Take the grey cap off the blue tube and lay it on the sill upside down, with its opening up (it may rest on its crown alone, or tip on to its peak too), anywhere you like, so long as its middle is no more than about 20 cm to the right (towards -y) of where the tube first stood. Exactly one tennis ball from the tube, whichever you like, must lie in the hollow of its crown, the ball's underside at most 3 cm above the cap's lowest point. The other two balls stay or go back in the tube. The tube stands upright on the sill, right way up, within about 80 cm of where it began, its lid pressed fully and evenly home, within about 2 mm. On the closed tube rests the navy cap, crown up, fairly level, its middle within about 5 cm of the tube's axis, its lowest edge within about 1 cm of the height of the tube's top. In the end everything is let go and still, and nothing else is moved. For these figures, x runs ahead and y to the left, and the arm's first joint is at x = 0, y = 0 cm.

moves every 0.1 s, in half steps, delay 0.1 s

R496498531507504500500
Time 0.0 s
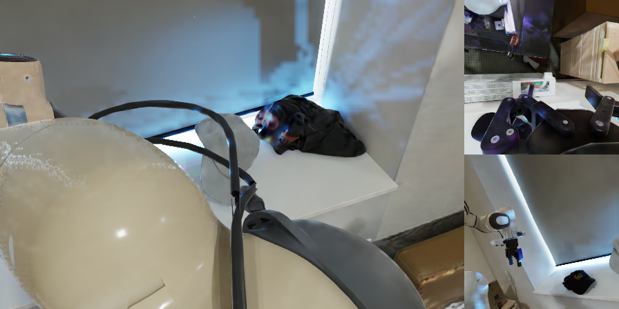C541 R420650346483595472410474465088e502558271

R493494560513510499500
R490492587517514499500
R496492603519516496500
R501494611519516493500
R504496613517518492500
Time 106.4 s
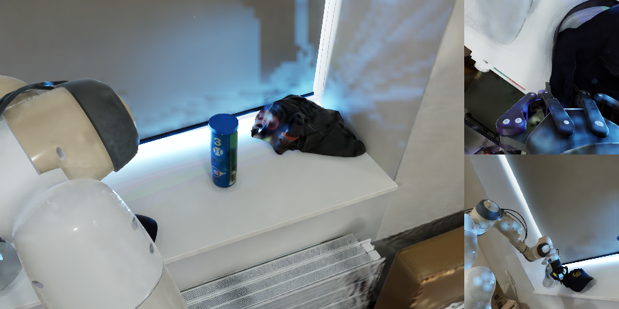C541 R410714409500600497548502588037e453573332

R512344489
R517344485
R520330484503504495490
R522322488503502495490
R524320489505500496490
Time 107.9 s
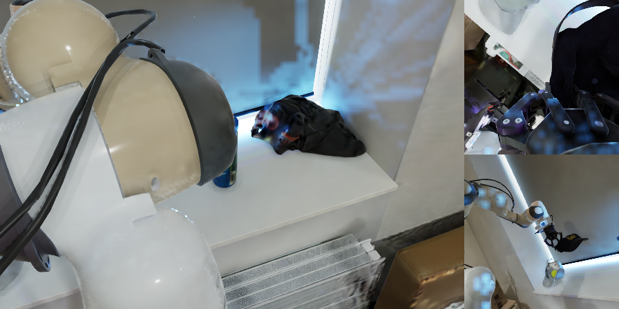C541 R426658423499600500543501590037e476558319

R574486544502496494490
R574488544500496493490
R573488546499496494490
R580486553499496494490
R569486544
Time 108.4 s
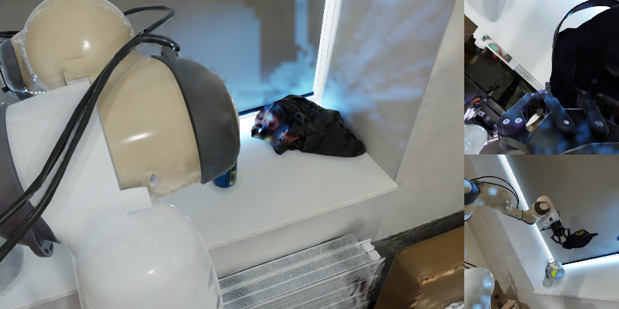C541 R439658432501600501540499592037e477559322

R570486547
R572486548499498497490
R578486552
R566486542
R567484544498498499490
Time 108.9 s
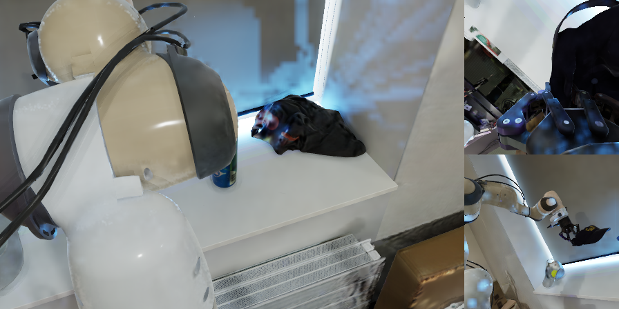C541 R453658442502600501538498593037e476562328

R570484547497496498490e484516531
R577484554e484520535
R563484542
R564484545499498497490
R566484549499496497490
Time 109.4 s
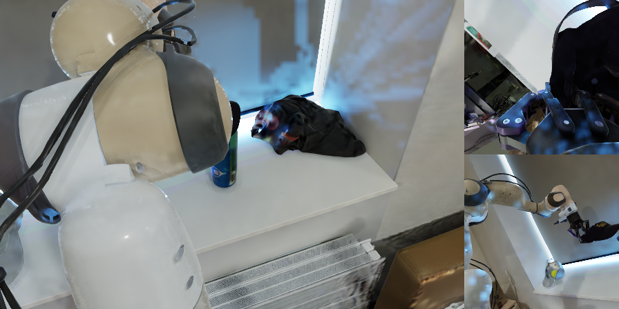C541 R463659450501600501536499593037e475565333

R577482554
R567482544
R569484541
R562486537
R559486534
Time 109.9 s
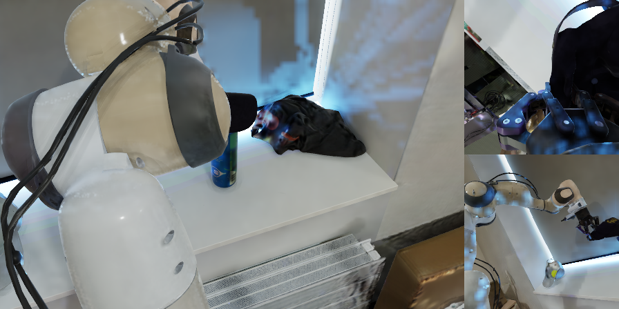C541 R474660458501600501533499594037e474568340

R557486531
R550484526
R540482519
R533486512
R524488507
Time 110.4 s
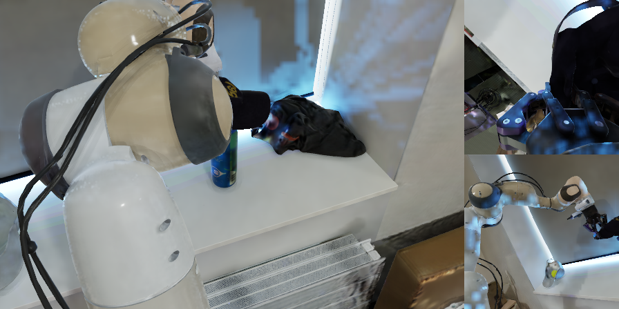C541 R482662464501600501533499594037e475572345

R522490503500504500490
R521492502
R522492503
R522490503
R519486503
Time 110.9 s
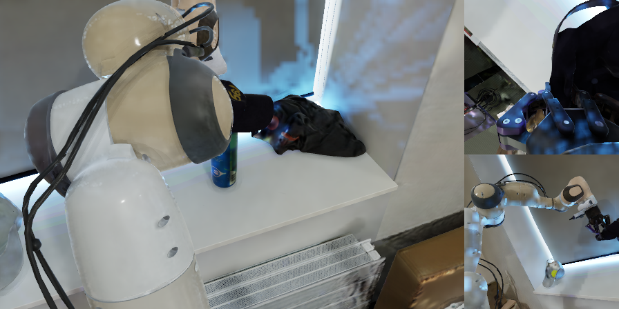C541 R484664464501600500534500594037e475573347

R515482503
R512478503
R511478505
R511476505
R511476505
R511478502
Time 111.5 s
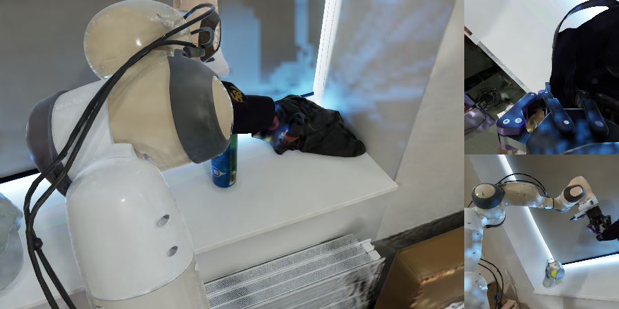C541 R485665464501600500534500594037e475574347

R507484500
R503490495
R497494493
R496496492
R496498492
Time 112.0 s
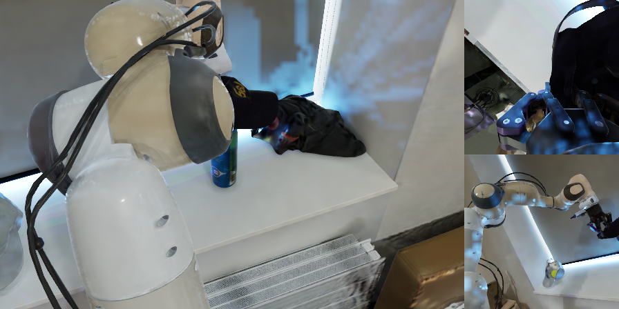C541 R487662466501600501534498594037e475574347

R498498492
R501500491
R501502491
R501502491
R501502491
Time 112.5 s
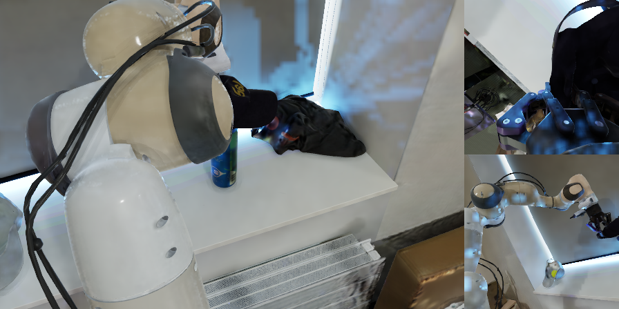C541 R486662465501600501534498594037e475573347

R502500494
R501500496
hold
hold
hold
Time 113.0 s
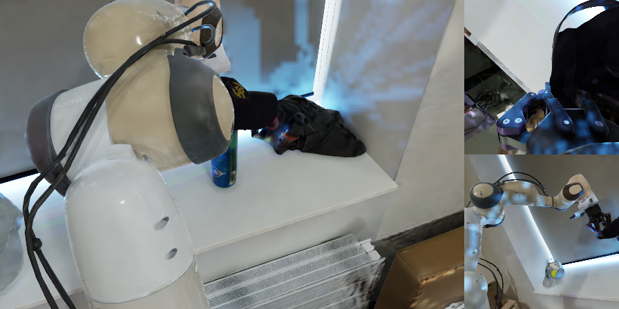C541 R486662464501600501535499594037e475573346

hold
hold
R503508499
R504516501498500499490
R504516501
R505518503497500498490
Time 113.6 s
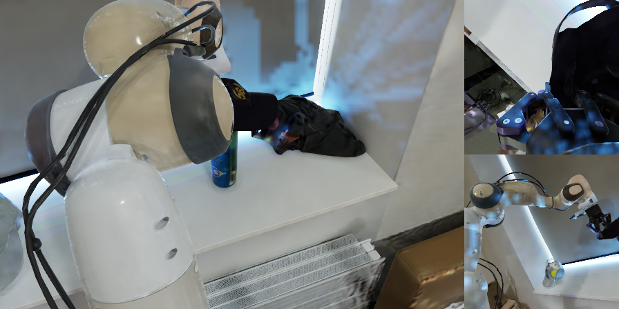C541 R486663464501600500535499594037e475573346

R505520503
R506522506
R506526509
R506526509498500496490
R507526512
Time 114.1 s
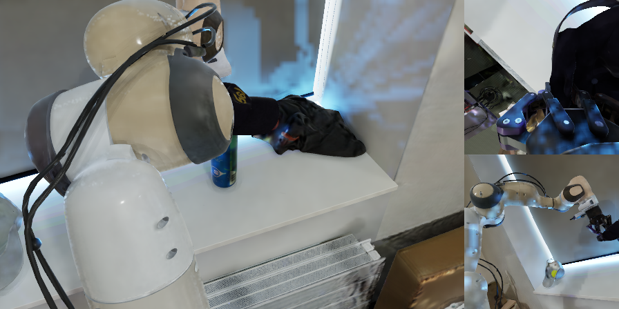C541 R487665462502600498535501594037e475573346

R506524513
R504520515
R504516515
R503512517501500498529
R503510517501500498529
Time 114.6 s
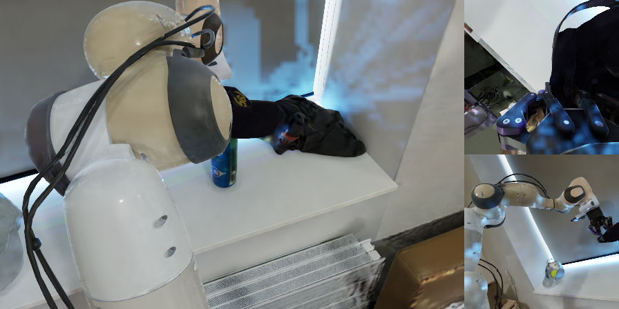C541 R487667462502600497535502594037e475574347

R503510517501500498529
R503510517501500498521
R503508517501500498512
R503506517
R503502514
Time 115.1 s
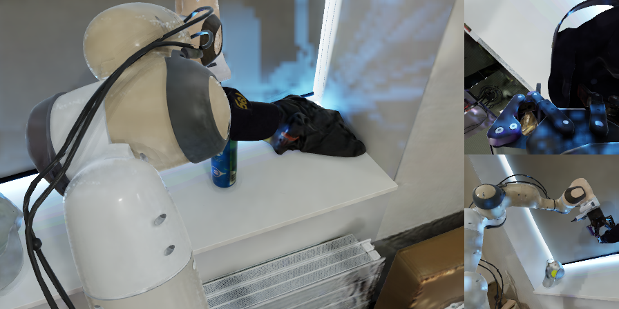C541 R487668463503600497535502594066e474574348

R502500508
R499498504
hold
R494500498
R495500497
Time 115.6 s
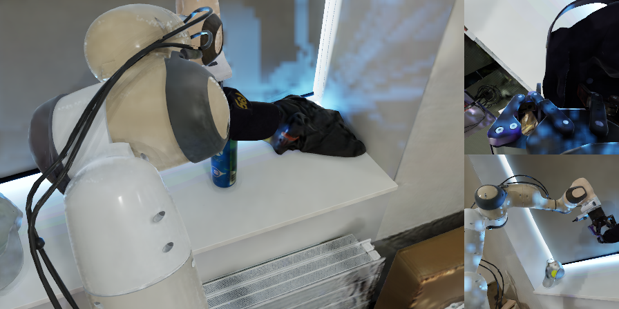C541 R488668464504600498535501594066e474575349

R495500497
R497500498
hold
hold
hold
hold
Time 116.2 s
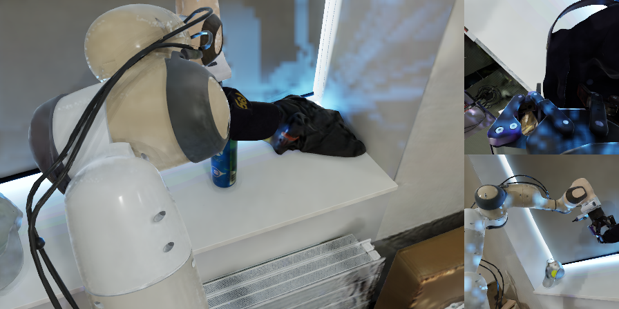C541 R488668464503600497535501594066e474575349

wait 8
R502482494
R503464492498500499500
R503440492
R502420489
R503392488493500496500
R506370487493500493500
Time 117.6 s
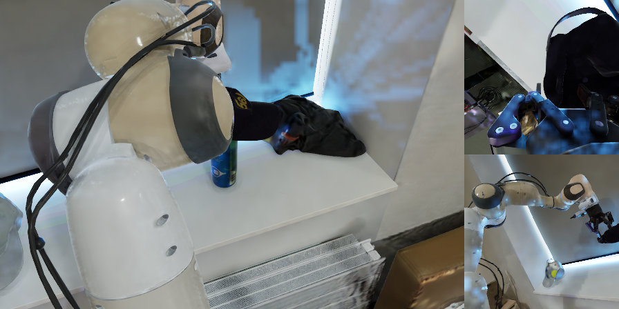C541 R487661464501600499535501594066e475574347

R510356492494500494500
R512350501499502494500
R516394501499502494500
R516440501496502492500
R514482497494502491500
